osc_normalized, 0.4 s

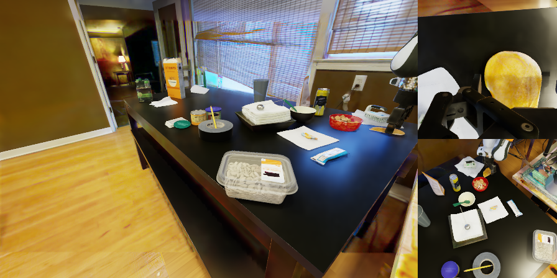R 202 -473 14, 1 1 -100, 13 99 1, 88. Camera 167 504 330, 71 -54 -45, -62 -78 -5

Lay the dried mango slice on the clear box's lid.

[0.001, -0.001, -0.003, -0.004, -0.002, 0.004, -0.99]
